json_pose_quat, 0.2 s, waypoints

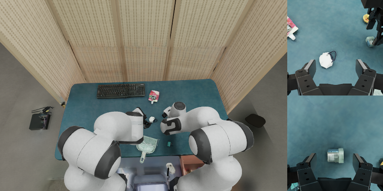R 402 -153 61, 0 0 -100, 67 -74 0, 58. L 415 34 152, 41 -57 -71, -81 -59 0, 65. Camera -89 45 1193, 57 2 -82, 5 -100 1
{"right": {"position": [0.402, -0.153, 0.061], "rotation": [0.000, 0.933, 0.359, 0.002], "gripper": 0.058}, "left": {"position": [0.415, 0.034, 0.152], "rotation": [0.174, 0.823, -0.420, 0.340], "gripper": 0.065}}

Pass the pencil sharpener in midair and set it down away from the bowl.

{"right": {"position": [0.404, -0.153, 0.042], "rotation": [0.000, 0.932, 0.363, 0.001]}}
